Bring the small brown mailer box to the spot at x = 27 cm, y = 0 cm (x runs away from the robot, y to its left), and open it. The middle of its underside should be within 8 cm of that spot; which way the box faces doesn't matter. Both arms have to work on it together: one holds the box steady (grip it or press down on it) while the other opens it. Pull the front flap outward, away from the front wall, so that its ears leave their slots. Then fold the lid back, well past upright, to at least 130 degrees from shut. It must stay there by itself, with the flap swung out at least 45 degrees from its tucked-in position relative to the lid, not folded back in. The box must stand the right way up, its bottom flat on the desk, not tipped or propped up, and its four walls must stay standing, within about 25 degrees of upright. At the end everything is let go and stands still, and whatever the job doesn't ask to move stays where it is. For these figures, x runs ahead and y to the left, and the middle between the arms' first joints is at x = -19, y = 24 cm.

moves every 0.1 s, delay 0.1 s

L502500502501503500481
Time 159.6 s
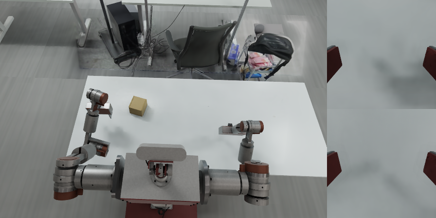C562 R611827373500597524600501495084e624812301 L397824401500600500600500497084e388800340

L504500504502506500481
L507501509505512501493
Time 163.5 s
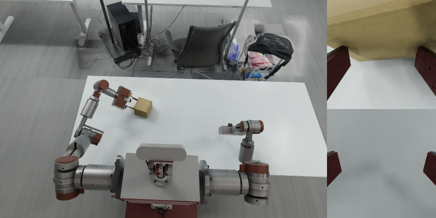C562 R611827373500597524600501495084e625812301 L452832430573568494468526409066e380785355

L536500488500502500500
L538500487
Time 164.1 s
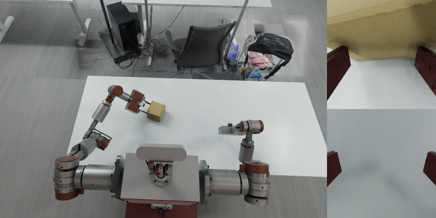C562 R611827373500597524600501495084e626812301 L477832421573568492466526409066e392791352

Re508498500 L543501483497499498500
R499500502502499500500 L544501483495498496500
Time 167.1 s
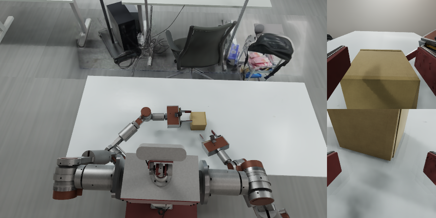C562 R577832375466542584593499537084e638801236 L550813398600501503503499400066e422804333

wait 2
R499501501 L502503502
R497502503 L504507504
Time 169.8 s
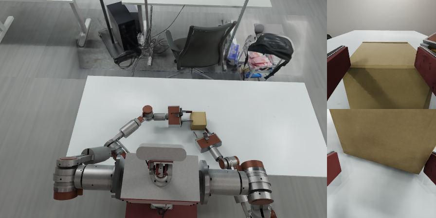C562 R567837381468541585593499536085e624808240 L553818401600500503503500400066e422799340

R500498490502500501500
R501497488503500501500
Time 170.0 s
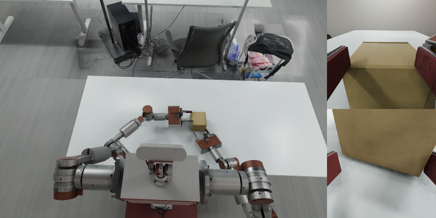C562 R567837379468540586593499536085e625807238 L553818401600500503503500400066e422799340

R500495486503500501500
R500493485503500501500
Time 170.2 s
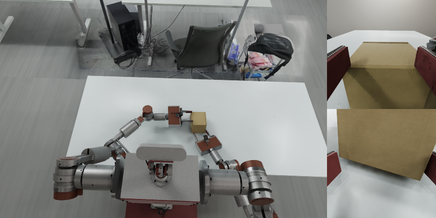C562 R567836377467537587594499535085e626806235 L553818401600500503503500400066e422799340

R500491486503500502500
R500491489503500502500
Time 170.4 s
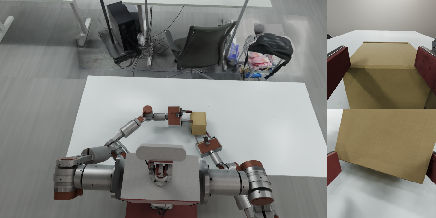C562 R567833374467535588594500535085e627804232 L553818401600500503503500400066e422799340

R501491492503500501500
R500493494
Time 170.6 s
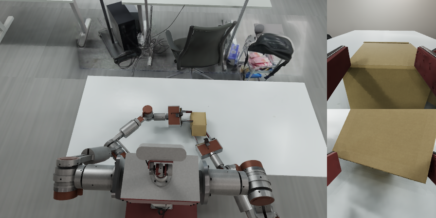C562 R566832371466532588593500536085e628802230 L553818401600500503503500400066e422799340

R500495496501500501500
R500497498
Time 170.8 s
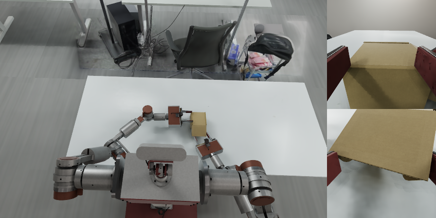C562 R566830370466531589593500536085e628801229 L553818401600500503503500400066e422799340

hold
hold
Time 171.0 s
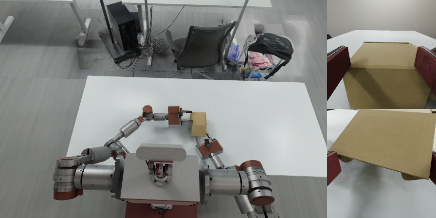C562 R566830370466531589593500536085e628801228 L553818401600500503503500400066e422799340

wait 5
R507506499500501500500
R513512497500502500500
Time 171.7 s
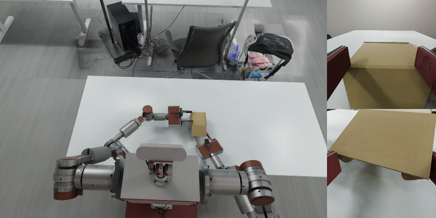C562 R567830370466531589594500535085e629801228 L553818401600500503503500400066e422799340

R514512498501503499500
R514509500501504499500
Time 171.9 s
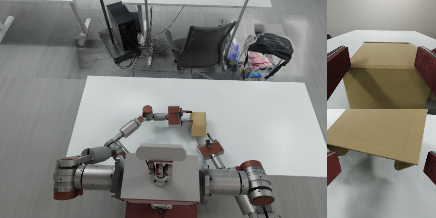C562 R570832369468530590594500534085e630800227 L553818401600500503503500400066e422799340

R510502513502505501500
R506495526504504502500
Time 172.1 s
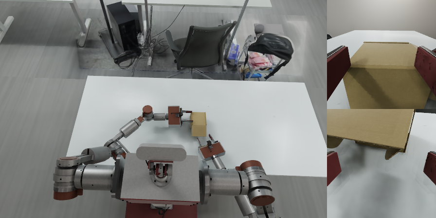C562 R572834370471530591595499531085e629800227 L553818401600500503503500400066e422799340

R503488526506504502500
R501485521507504502500
